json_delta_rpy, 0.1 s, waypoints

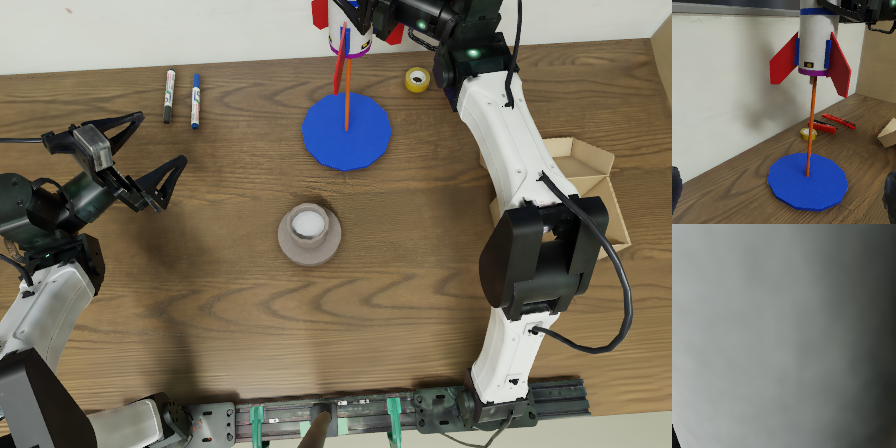R 577 -74 391, 58 82 0, 82 -58 -1, 68. L 395 210 288, 66 -75 2, -75 -66 0, 93. Camera 54 -25 835, 34 -2 -94, -7 -100 0

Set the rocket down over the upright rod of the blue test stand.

{"right": {"position": {"x": -0.9, "y": 3.1, "z": -31.0}, "rotation": {"roll": 0.1, "pitch": -0.8, "yaw": 0.3}, "grip": 0.28}, "left": {"position": {"x": 0.4, "y": 0.2, "z": -0.3}, "rotation": {"roll": 0.3, "pitch": 0.0, "yaw": 0.3}, "grip": 0.97}}
